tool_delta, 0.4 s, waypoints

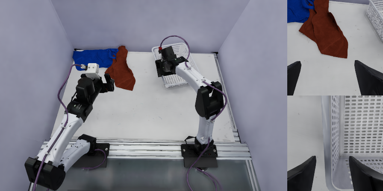R 142 838 585, -12 83 54, 97 0 22, 56. L -192 716 453, 18 32 93, 97 -21 -12, 87. Camera 961, 2 89 45, 100 -2 0

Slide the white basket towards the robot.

R489492544501500499460 L500500500
